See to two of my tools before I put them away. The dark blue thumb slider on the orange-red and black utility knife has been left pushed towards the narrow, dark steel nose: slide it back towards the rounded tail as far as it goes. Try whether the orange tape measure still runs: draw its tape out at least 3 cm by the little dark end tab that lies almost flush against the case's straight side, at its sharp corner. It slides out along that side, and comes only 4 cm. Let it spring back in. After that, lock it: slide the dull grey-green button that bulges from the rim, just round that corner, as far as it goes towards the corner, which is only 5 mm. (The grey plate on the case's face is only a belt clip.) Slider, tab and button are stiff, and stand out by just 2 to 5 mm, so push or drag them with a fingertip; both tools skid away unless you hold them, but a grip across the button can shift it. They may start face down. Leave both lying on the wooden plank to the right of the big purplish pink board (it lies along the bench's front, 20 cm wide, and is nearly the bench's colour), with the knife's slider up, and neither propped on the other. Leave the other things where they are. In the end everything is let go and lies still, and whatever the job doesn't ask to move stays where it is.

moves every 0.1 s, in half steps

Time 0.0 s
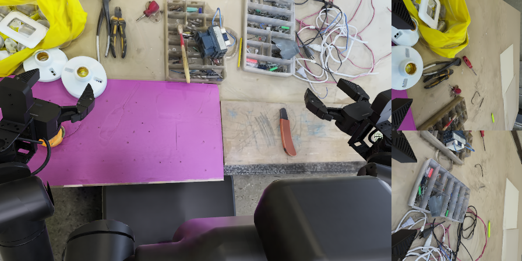C574 R633670315476558578595498531108e633657189 L468674309523557579597497474108e470658181

L489506484495510502479
L481514468489520504479
L463522454485528509482
L460526446483532510491
L455528443482534512500
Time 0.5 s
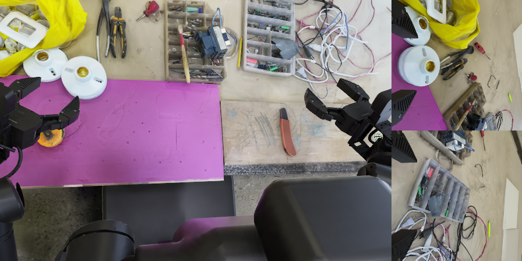C574 R633670315476558578595498531108e633657189 L463677299537566566588498452087e456648178

L456528444484534513500
L455528443484532513500
L457528442484532513500
L457526442485534515500
L460526446487532516500
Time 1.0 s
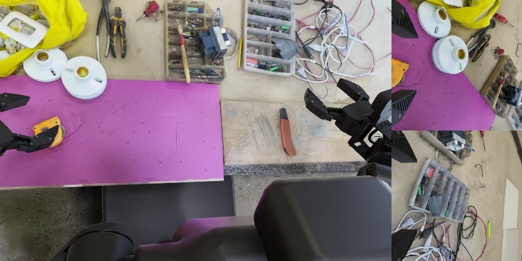C574 R633670315476558578595498531108e633657189 L454683285546578543569499427087e443635176

L473518467492518509500
L478514471494516508500
L479512469494518508500
L476514470494518508500
L480512476494514508500
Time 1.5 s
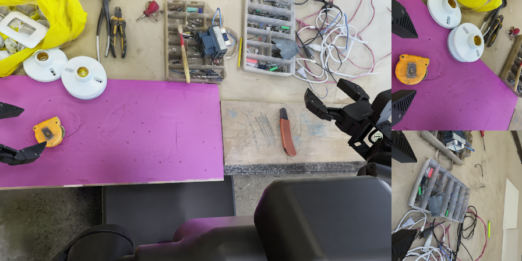C574 R633670315476558578595498531108e633657189 L449687278546583531556500417087e439629176

L484510482495510507500
L488506486498510506500
L488506486498508504500
L490506487498506504500
L490506489498506504500
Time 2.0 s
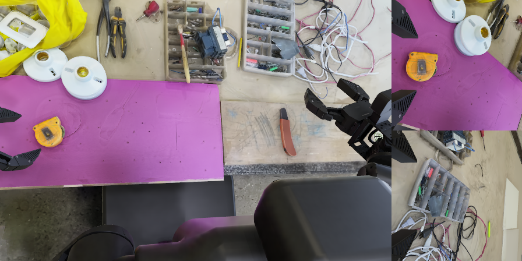C574 R633670315476558578595498531108e633657189 L447688274545585526550501413087e438627176

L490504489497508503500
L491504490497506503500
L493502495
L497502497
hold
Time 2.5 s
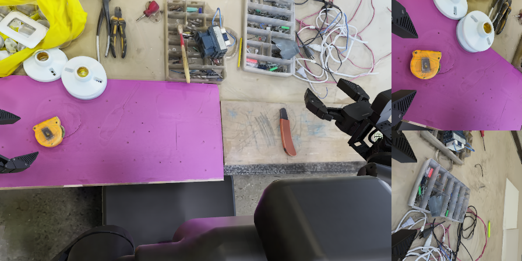C574 R633670315476558578595498531108e633657189 L446689273545586524547500412087e437626177

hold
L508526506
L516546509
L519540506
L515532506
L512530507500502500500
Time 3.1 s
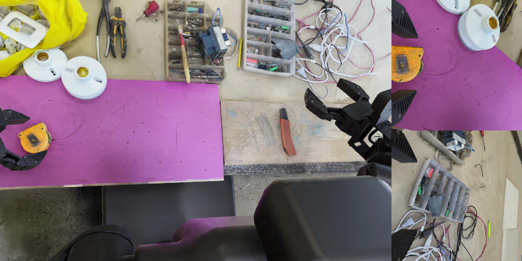C574 R633670315476558578595498531108e633657189 L449697274545586523547500412087e437628178

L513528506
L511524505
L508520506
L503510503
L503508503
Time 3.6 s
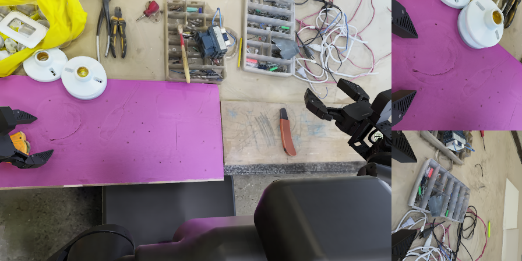C574 R633670315476558578595498531108e633657189 L451702275545586523546499411087e436629180

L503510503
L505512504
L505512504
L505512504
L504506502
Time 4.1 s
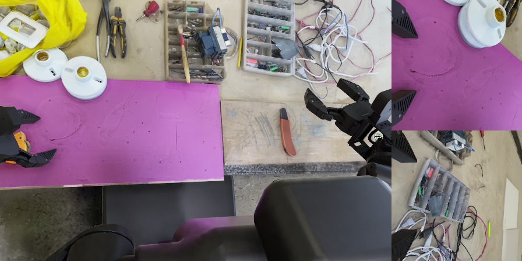C574 R633670315476558578595498531108e633657189 L452705276545586523546499411087e436629181

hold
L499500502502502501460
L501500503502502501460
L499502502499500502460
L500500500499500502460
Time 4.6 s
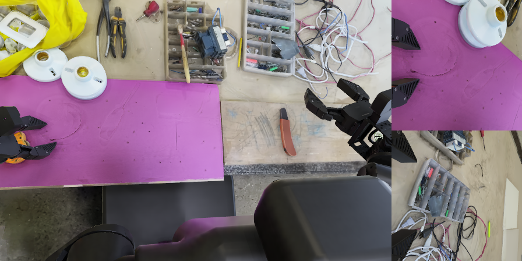C574 R633670315476558578595498531108e633657189 L452705276545587523546500411046e436629181

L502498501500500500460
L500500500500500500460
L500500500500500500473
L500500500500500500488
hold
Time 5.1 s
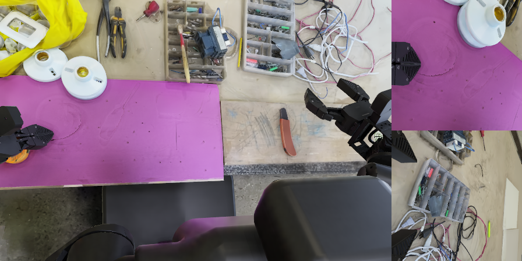C574 R633670315476558578595498531108e633657189 L452705276544587523546500411000e436629180

hold
L486472492500500500540
L471444486500500500540
L452430479502498501540
L442430473502498501540
L435452468500498500540
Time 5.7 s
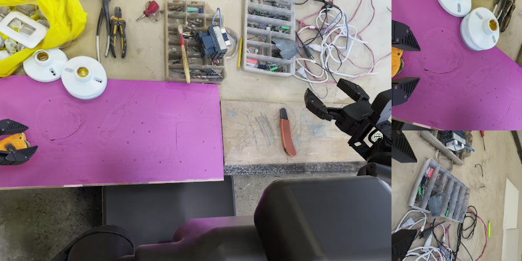C574 R633670315476558578595498531108e633657189 L443691271545586523546500411053e437626177

L434472467500496500540
L441486470500496500527
L457490477500496500514
L465498481500496500505
L469502482
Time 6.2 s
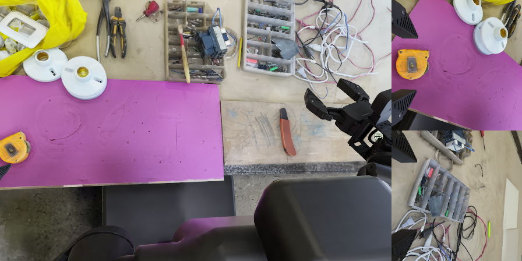C574 R633670315476558578595498531108e633657189 L431688265544586524548500412086e437625175

L472504484e492484499
L477504488e492480499
L481504489
L484504491
L488502493
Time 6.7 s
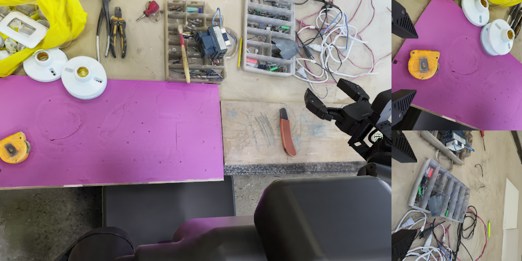C574 R633670315476558578595498531108e633657189 L426689262544586525548500412086e436623175

L488502493
L487500494
L487500494e494486499
L493500497e494486498
L497502497
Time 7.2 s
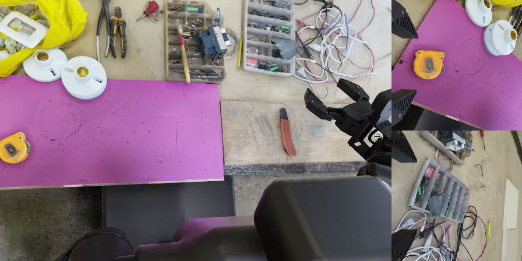C574 R633670315476558578595498531108e633657189 L424689261544586525548500412086e435621175

hold
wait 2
L512524507
L523544512
L523538508
L518530508
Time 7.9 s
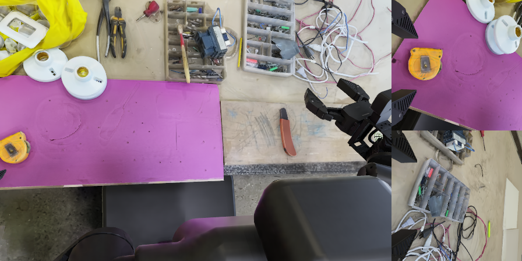C574 R633670315476558578595498531108e633657189 L427696263544586525548500412086e436622176

L516530509
L517528507
L513522506
L508518506
L507516505
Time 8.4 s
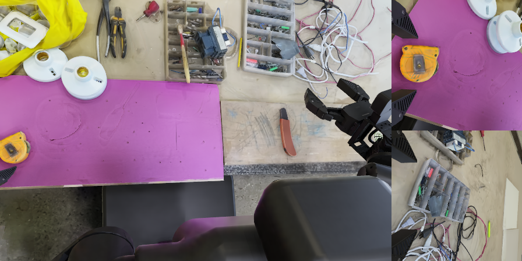C574 R633670315476558578595498531108e633657189 L430701264544586525548500412086e435624177

L505514504
L506512502
L506512502
L505512504
L501508503
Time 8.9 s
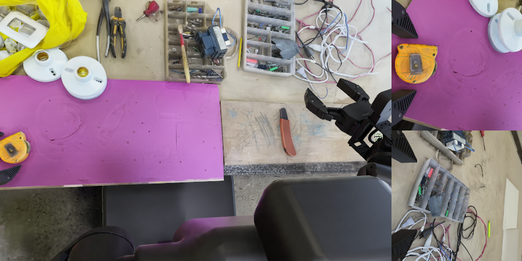C574 R633670315476558578595498531108e633657189 L432704265544586525548500412086e435625178

hold
L500502500499498502460
L500502500499498502460
L502500501500500500460
L500500500500500500460
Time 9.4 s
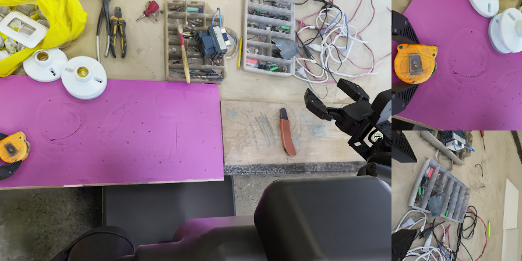C574 R633670315476558578595498531108e633657189 L432705265544586525549500413066e435625178

L498502499500500500460
L500502500500500500460
L503480499
L506458501
R479508493498486499482 L527444507
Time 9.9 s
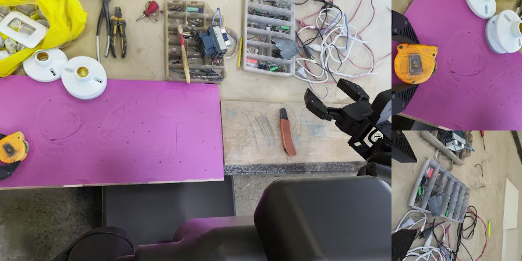C574 R632670315474558577595498533107e634657189 L433700265544587524549500413066e436624176

R457514484496472498482 L546444509
R470516485494480498485e545474482 L537462505
R473516486494482498493e545474487 L544480508502504501490
R471516486495478496500 L561490509500504500490
R464518482494474498500 L580488512501508498490
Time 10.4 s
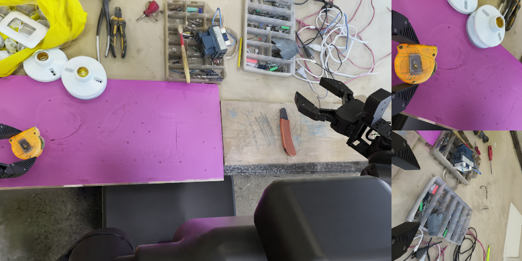C574 R623673311461561569586498551090e643651186 L445693267544587524548500412066e438622173

R475514487496484498500 L551492507
R474514489496484498500 L550494506
R465514485496476498500 L561494509500502500490
R461516483496472498500 L580492511500506500490
R475514487496484498500 L554494506
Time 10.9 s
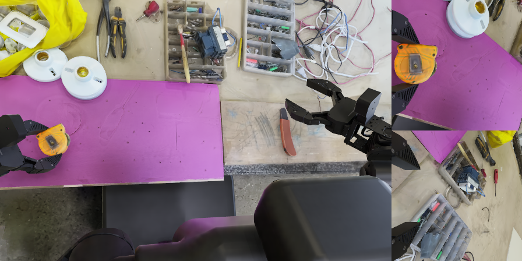C574 R616675309450563559576498565090e650648187 L459692269545587523545500411066e438623173

R475514487496484498500 L554494506503506499490
R465514485497478497500e536480511 L563494510502504501490
R461518483495474496500e541478516 L580492511501506498490
R475514487496482498500 L555492508501506498490
R474512489496482498500 L553494508501506498490
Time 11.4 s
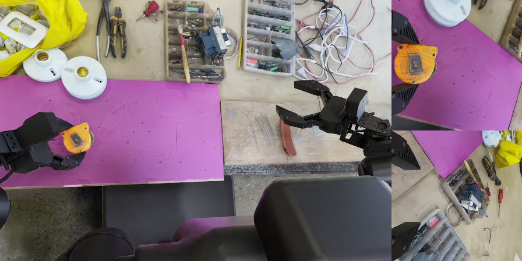C574 R608678305442565548563499577090e656644190 L473691271545587521543500410066e436623175

R466514488497478497500 L565496511
R461514485497474497500 L580494511500506500490
R474510489499482497500 L556494507500506500490
R475510492499482497500 L555494508503506499490
R466512488497478497500 L565498511501504498490
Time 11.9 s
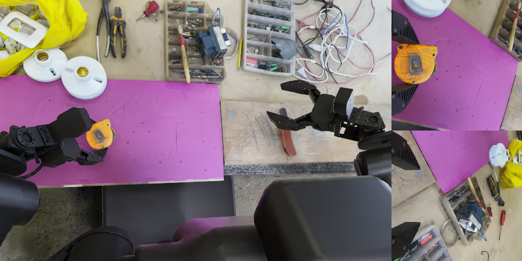C574 R600681302436568536548499588090e662642195 L487691274545587520541500409066e433625182

R461514485497474497500 L583496510501508498490
R473508491499482497500 L556496507503506499490
R476510490499482497500 L555496504501506498490
R467512486499478497500 L564500508
R462514486500474496500 L580496511503508499490
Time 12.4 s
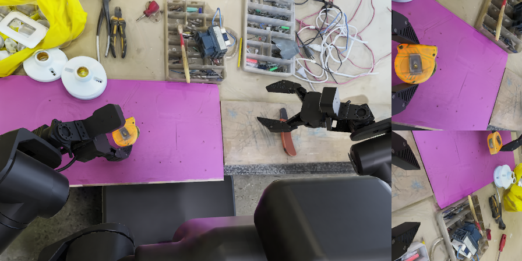C574 R592684299432570523531499595090e667640203 L502692276546587519539500408066e430629194

R475510492499482497500 L556494507503508499490
R475510492499482497500 L554496506500506500490
R467512486500478496500 L565502511
R461512483500474496500 L580498512503508499490
R474508489499482497500 L555496508503506497490
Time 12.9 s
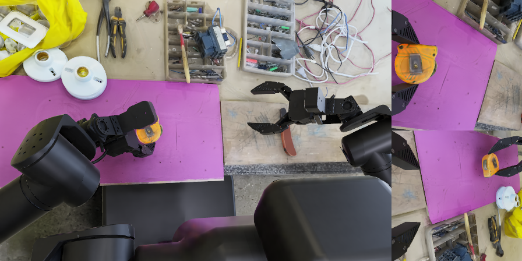C574 R584687296431572510513499599090e669638212 L517693278546587518535500406066e432637210

R477510492499482497500 L555498508502506496490
R468512488500478496500 L566502509
R462514488500474496500 L578502512503506499490
R473508491499482497500 L553500508
R477508492500484496500 L551500509
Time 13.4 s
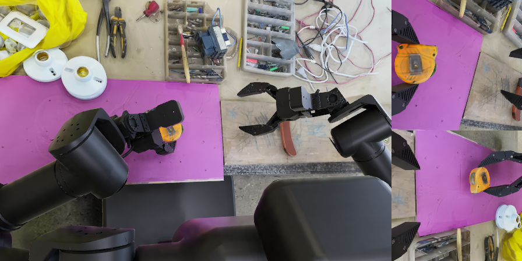C574 R577690293432574498496500600090e669639221 L531694280547587517533500405066e440646223

R470510489500478496500 L562506512500504500490
R462512486502474496500 L579504510501506498490e554534571
R475508493501482498500 L551502509
R464512489501482498500 L548502510500504500490
R454516487502480496500 L556506511
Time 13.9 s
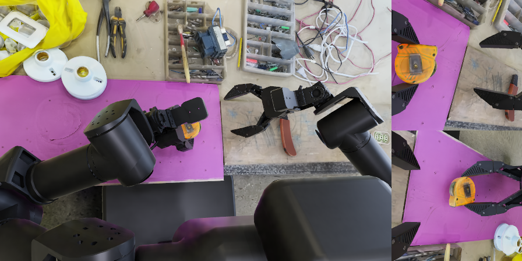C574 R569693290437576487478499598090e666641229 L546696282548586515530500405066e450652234

R461510485498484499500 L547502507
R467510490500492500500 L515500504
R466514492 L501498507
R464512487500496500500 L499496508
R475506493 L498496506
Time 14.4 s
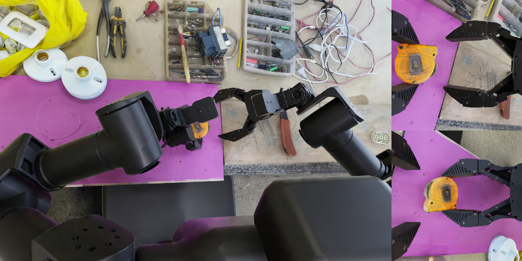C574 R561696287438577482472500596090e661645233 L550696282548586514529500404066e452652240

R480506496 L498498506
R482508497
R482506497
R486506498
R486506498
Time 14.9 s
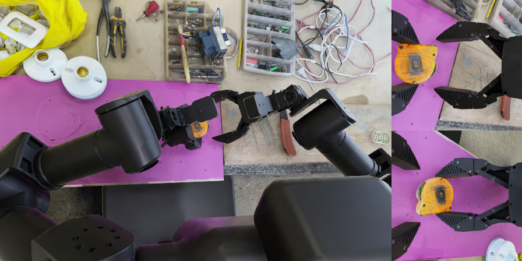C574 R557698285438577482471500596090e659647234 L550696283548587515529500404066e452651241

R486506498
R486504498
R491502501 Le492490509
R495500502 Le492490509
L498500506
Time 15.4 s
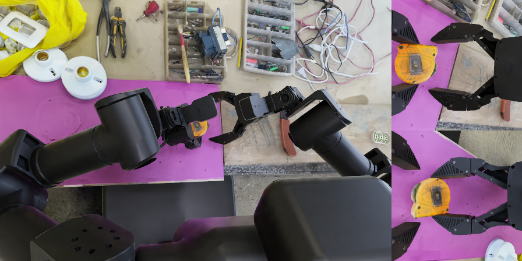C574 R555699285438577482471500596090e657648234 L549696283548587515530501405066e451650242

hold
L503500493
L502500494
hold
hold
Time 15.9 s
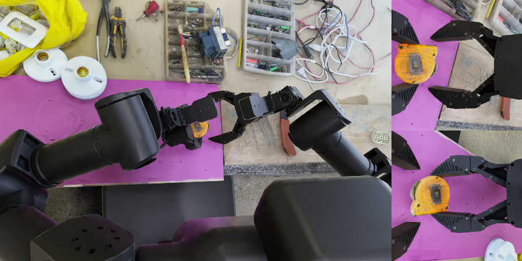C574 R555699285438577482472500596090e657648234 L550696282548586515529500404066e451650241

hold
hold
R498504490
R495506481
R500504470
